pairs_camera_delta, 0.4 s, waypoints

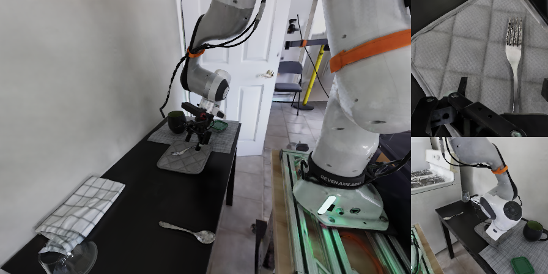R -64 42 758, -41 89 19, -57 -41 71, 84. Camera 479, -4 -84 -54

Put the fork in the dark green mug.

position x=-2 y=+3 z=+13 rotation rx=-0.1 ry=+1.0 rz=+0.5
